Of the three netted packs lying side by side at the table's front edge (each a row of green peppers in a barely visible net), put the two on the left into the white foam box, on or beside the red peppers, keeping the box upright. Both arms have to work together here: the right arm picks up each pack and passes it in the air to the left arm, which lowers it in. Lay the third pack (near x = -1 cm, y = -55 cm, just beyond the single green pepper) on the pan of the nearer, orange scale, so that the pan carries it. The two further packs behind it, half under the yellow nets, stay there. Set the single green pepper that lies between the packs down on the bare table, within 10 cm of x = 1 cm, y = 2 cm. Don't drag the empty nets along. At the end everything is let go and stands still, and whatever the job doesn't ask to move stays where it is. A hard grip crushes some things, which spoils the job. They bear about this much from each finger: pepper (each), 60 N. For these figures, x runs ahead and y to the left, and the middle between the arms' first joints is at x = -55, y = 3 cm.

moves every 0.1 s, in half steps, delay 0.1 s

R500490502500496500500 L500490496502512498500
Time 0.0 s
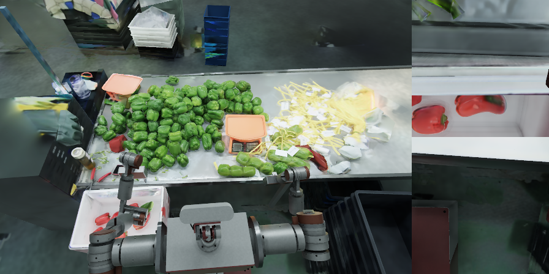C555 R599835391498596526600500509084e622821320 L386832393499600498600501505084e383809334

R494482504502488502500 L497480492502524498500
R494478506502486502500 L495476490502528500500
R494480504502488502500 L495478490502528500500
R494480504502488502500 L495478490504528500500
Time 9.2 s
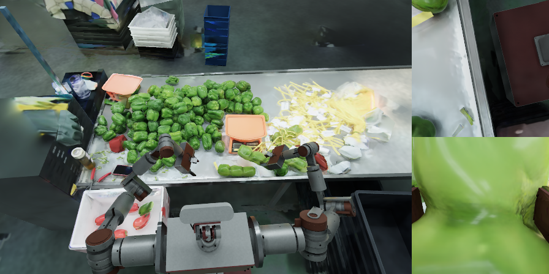C555 R587817422451583527550501587066e655796339 L481792396544590493484500401084e393774368

R500470500
R498472500
R498470502
R498470502
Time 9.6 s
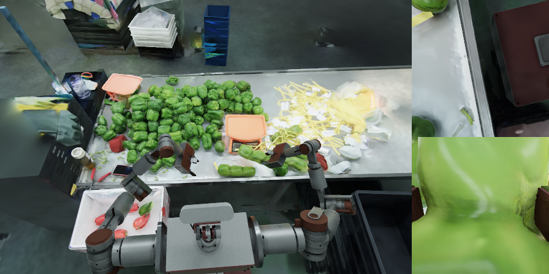C555 R587812422451583527550501587066e655794342 L481792396544590493484500401084e393774368

R498470500
R498470500
R498482500
R500494500
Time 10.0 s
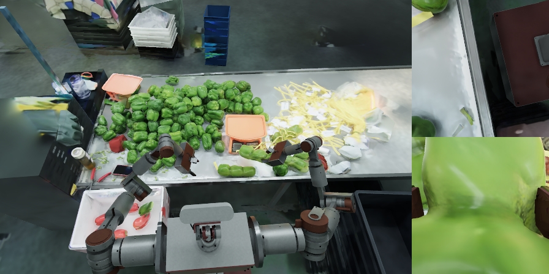C555 R587806422451583527550501587066e655792344 L481792396544590493484500401084e393774368

hold
hold
hold
hold
R476502500500496500490e487504507
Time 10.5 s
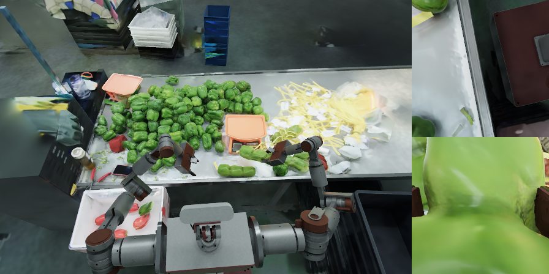C555 R587806422451583527549501587066e653792345 L481792396544590493484500401084e393774368

R418516498498492502490e454516527
R342526489496484504490e410528550
R277528472496476504460e371532565
R245518452498474504460e345526567
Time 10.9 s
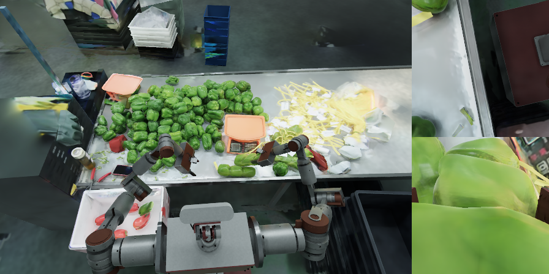C555 R565809422448582523544502590070e643795351 L481792396544590493484500401084e393774368

R233504427500472502460e331516560
R500500500500500500460
R500500500500500500490
R507520488496502498460
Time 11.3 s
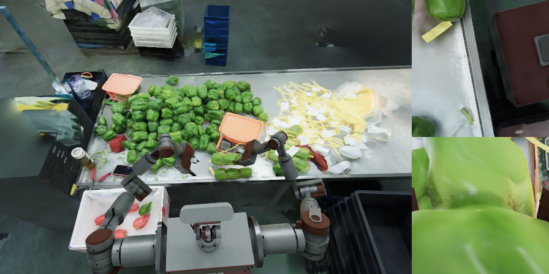C555 R543807421446582520537501593070e626797360 L481792396544590493484500401084e393774368

R493508489498498502460
R504500500498502500460
R502500500498500500460
R502500500500500500460
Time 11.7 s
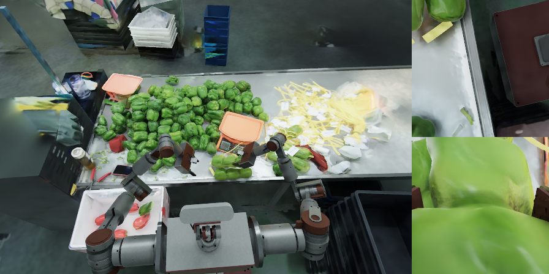C555 R542810419447583518536503593065e626798359 L481792396544590493484500401084e393774368

hold
hold
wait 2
R508492503502502500490
R518486503502504502490
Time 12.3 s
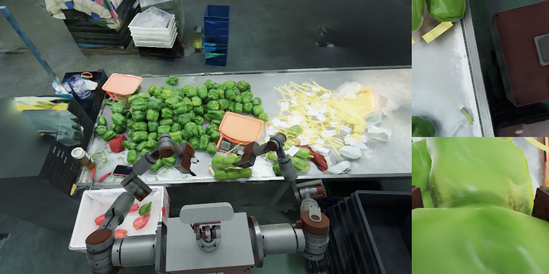C555 R542810419447583518536503593065e626798359 L481792396544590493484500401084e393774368

R522484502502504502490
R524484502504502502490
R524484502504502502490
R522484504504504502490
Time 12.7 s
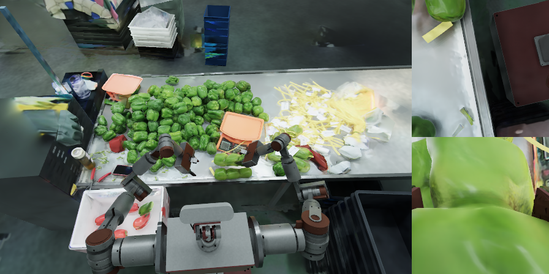C555 R547806420446581521538502592065e629797358 L481792396544590493484500401084e393774368

R520484503
R522484504502502502490
R522482504
R520482503502500502490
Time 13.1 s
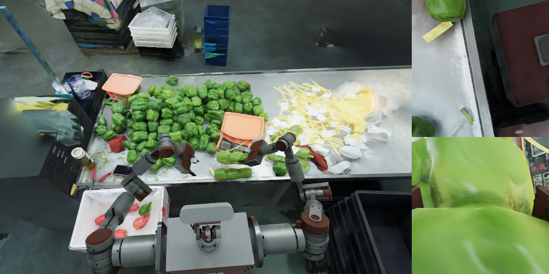C555 R551803420445580524540501592065e632797357 L481792396544590493484500401084e393774368

R520482503502500504490
R520482503
R522482504502502502490e502500498
R522482504e502500498
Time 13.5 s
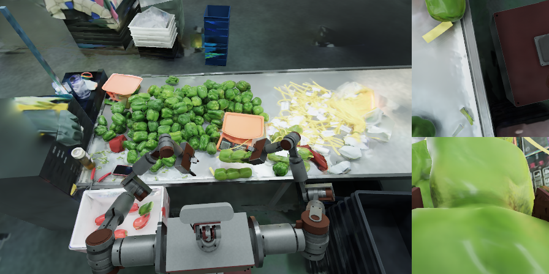C555 R556799421443578525541501591065e635795357 L481792396544590493484500401084e393774368

R520482503502500502490
R518482503502500504490
R522482506
R524484506
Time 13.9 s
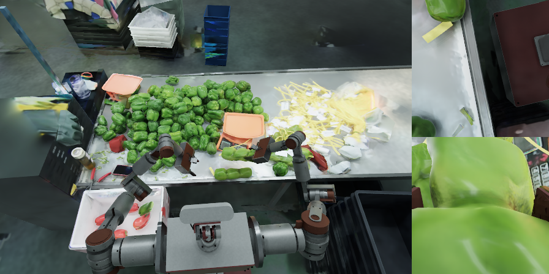C555 R560795422442577526541500591065e636795356 L481792396544590493484500401084e393774368

R524484506500502502490
R522484506
R522486506502502502490
R524488506
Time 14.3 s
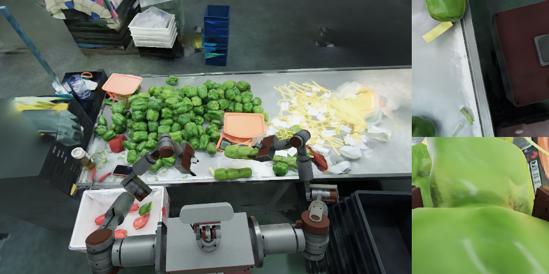C555 R564792423441576527542501591065e639793356 L481792396544590493484500401084e393774368

R514494503
R512494503502500502490
R516492505
R516492505
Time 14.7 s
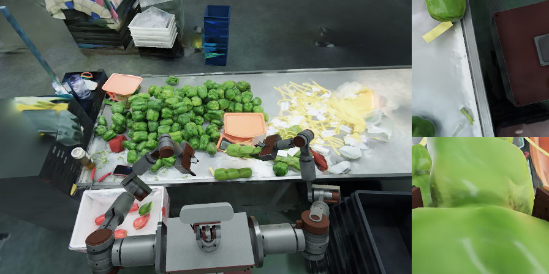C555 R568790424440575528543500590065e641793356 L481792396544590493484500401084e393774368

R514492503
R514492503500502502490
R512492503e496504500
R510494503e494502500
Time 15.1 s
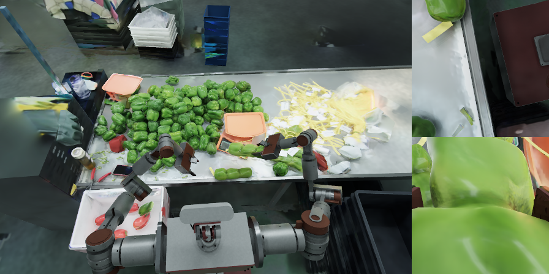C555 R571788424440575529543500590065e642792356 L481792396544590493484500401084e393774368

R508496503
R510496503
R508494503
R508494503502500502490
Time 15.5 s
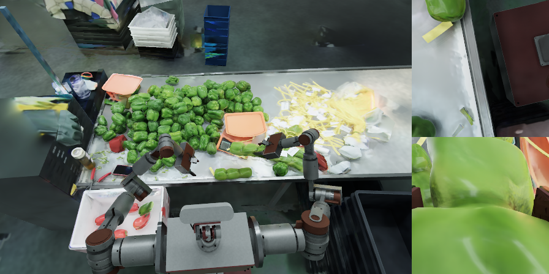C555 R573787425440575528544501590065e642792356 L481792396544590493484500401084e393774368

R508496503
R508498501
R504498500
R504498500
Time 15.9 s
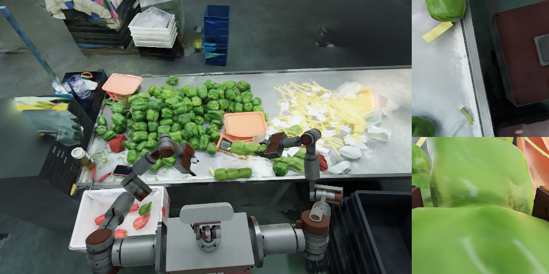C555 R574787425439574529544501590065e643791355 L481792396544590493484500401084e393774368

R504496500
R504496502
R504498502
R504498500
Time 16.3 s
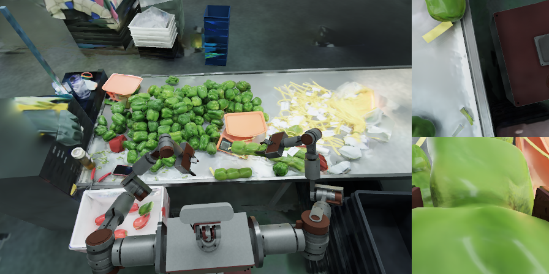C555 R575786426439574529544501590065e643791355 L481792396544590493484500401084e393774368

R504496500500502500490
R504496500
R504498500e492506499
R504498502e492506499
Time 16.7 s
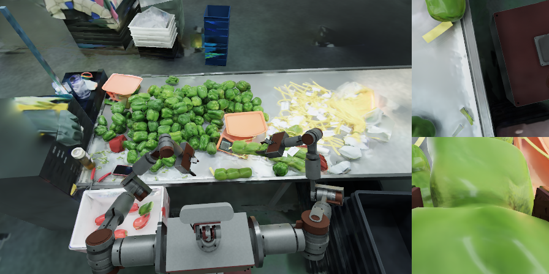C555 R576786426440574530545501589065e643791355 L481792396544590493484500401084e393774368

R504498502
R504498500
hold
hold
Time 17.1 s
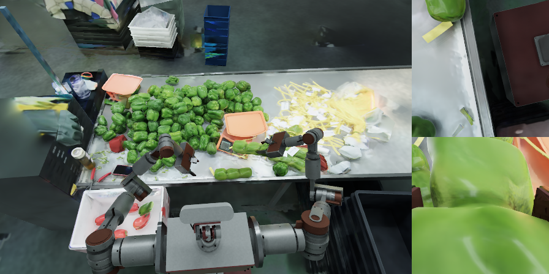C555 R577785426439574530545501589065e643791356 L481792396544590493484500401084e393774368

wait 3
R503500490
R503500482
R501502484
R501502486
R501500486
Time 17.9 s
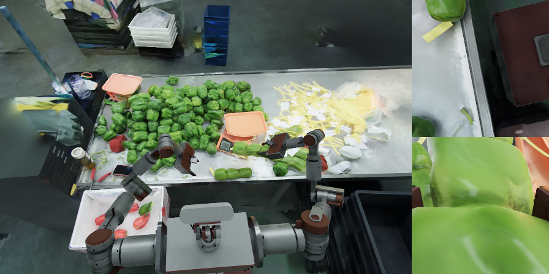C555 R577785423439574530544501590065e644792354 L481792396544590493484500401084e393774368

R501500486
R501502488
R501502490
R501500490
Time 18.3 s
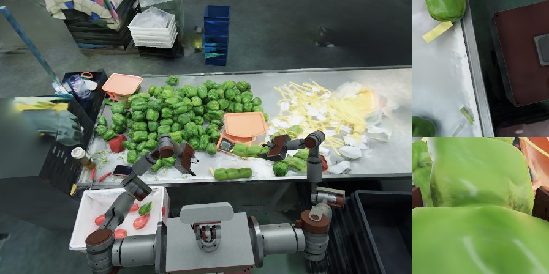C555 R577785421439574530544501590065e645793353 L481792396544590493484500401084e393774368

R501500490
R501502492
R501500492
R501500492
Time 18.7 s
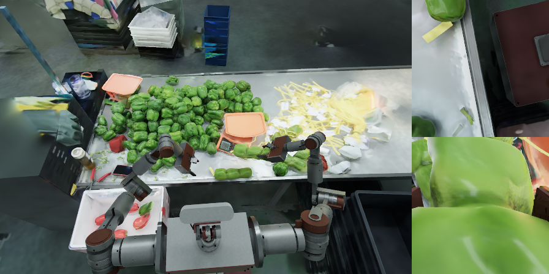C555 R578785419439574530544501590065e645793352 L481792396544590493484500401084e393774368

R500500494
R500502494
R500502496
R500500496
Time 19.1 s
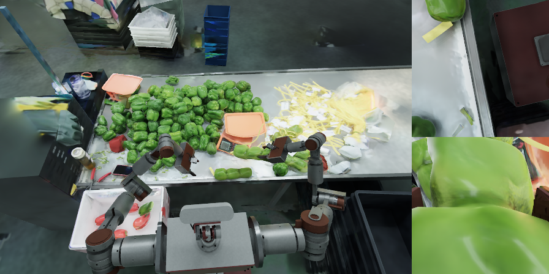C555 R578785417439574530544501590065e646793351 L481792396544590493484500401084e393774368

R500500494
R498500494
R500500496
R500500496
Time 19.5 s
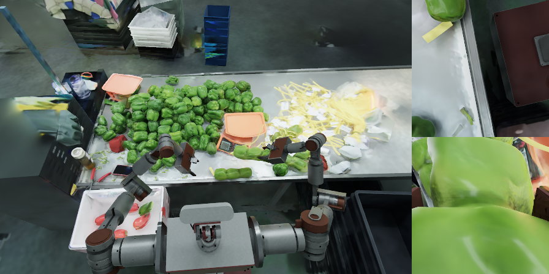C555 R578785416439574530544501590065e646794350 L481792396544590493484500401084e393774368

R500500494
R500502494
R500502496
R500500496
